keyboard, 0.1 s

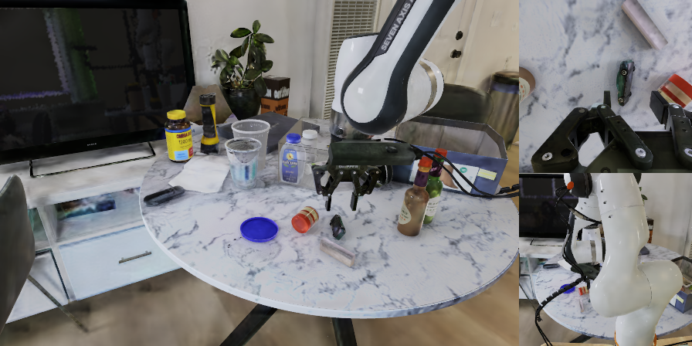R 180 390 600, 0 100 0, -100 0 -2, 52. Camera 460, 0 46 89, 100 -1 0

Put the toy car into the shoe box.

> f5 x1
